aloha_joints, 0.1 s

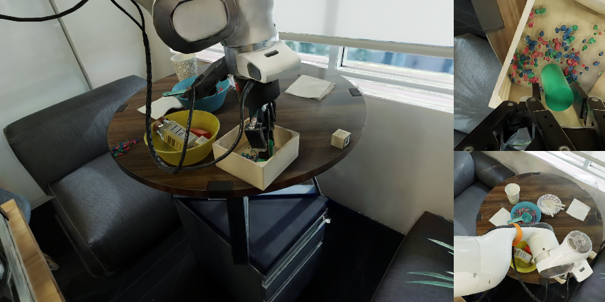R joints -4 22 -24 -111 8 137 32, 564 -297 54, 4 -9 -100, 90 43 0, 39. Camera 230 -574 386, 51 61 -61, 71 -70 -12
[-0.072, 0.384, -0.423, -1.946, 0.139, 2.392, 0.557, 0.44]

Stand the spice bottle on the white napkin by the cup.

[-0.075, 0.377, -0.422, -1.946, 0.139, 2.388, 0.554, 0.44]
